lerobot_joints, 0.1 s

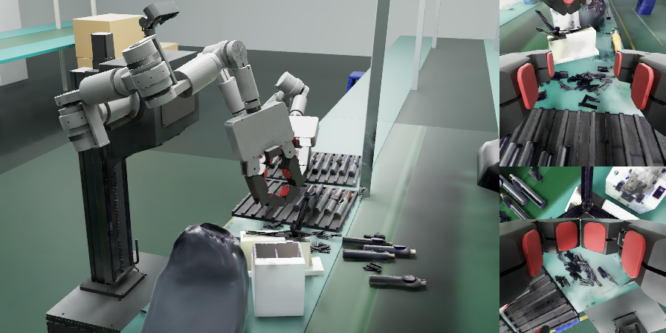R joints 18 75 9 -88 -88 -97 -69, 509 -215 174, 28 4 -96, -59 -78 -20, 1. L joints -112 -82 106 -114 -70 86 41, 427 22 169, 8 -91 -41, -100 -5 -8, 106. Camera 935 -1681 852, -32 88 -34, 94 34 0
{"right_j1.pos": 18.0, "right_j2.pos": 75.0, "right_j3.pos": 8.6, "right_j4.pos": -87.8, "right_j5.pos": -88.3, "right_j6.pos": -96.9, "right_j7.pos": -69.2, "right_grip.pos": 1, "left_j1.pos": -112.4, "left_j2.pos": -81.8, "left_j3.pos": 106.4, "left_j4.pos": -114.5, "left_j5.pos": -70.3, "left_j6.pos": 86.2, "left_j7.pos": 41.3, "left_grip.pos": 100}

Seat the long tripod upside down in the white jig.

{"right_j1.pos": 18.4, "right_j2.pos": 72.4, "right_j3.pos": 8.6, "right_j4.pos": -91.3, "right_j5.pos": -87.4, "right_j6.pos": -96.9, "right_j7.pos": -68.1, "right_grip.pos": 0, "left_j1.pos": -112.4, "left_j2.pos": -81.8, "left_j3.pos": 106.4, "left_j4.pos": -114.5, "left_j5.pos": -70.3, "left_j6.pos": 86.2, "left_j7.pos": 41.3, "left_grip.pos": 100}
